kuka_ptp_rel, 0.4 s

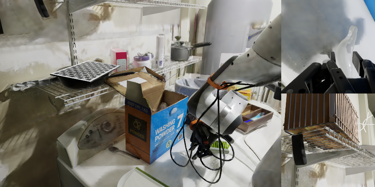R joints -7 -16 -22 -168 55 169 40, 335 -181 26, 41 9 -91, 79 -54 30, 36. Camera 6 513 585, 64 -68 -34, -73 -69 0

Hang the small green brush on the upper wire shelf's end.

PTP_REL {A1 -0.70, A2 0.09, A3 0.78, A4 0.00, A5 0.48, A6 -0.15, A7 -0.33}
GRIP(32.6)
